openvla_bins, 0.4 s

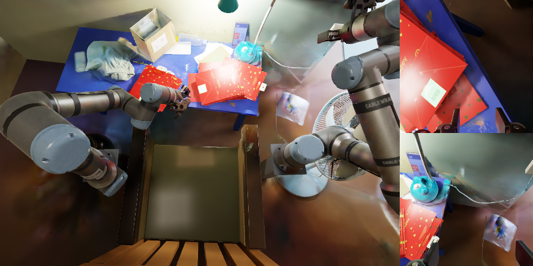R 492 -353 826, -3 -19 98, 100 -5 2, 88. L -70 -169 1108, 39 -5 92, -56 78 28, 45. Camera 1108, 0 -31 -95

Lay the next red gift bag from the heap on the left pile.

128 128 128 128 128 128 255 128 128 128 128 128 128 129
